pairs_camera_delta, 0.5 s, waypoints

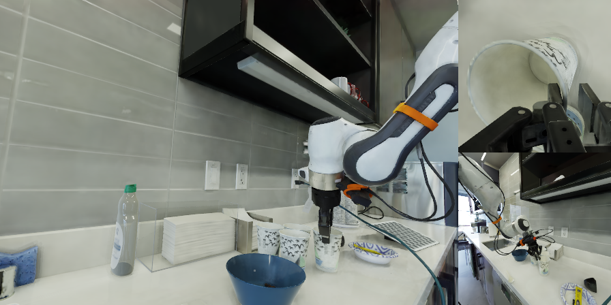R 285 247 651, 13 95 28, -45 31 -83, 17. Camera 277, 6 -99 9

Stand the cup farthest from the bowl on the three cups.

position x=+1 y=-1 z=+3 rotation rx=-0.1 ry=+0.0 rz=+0.1 grip=-10
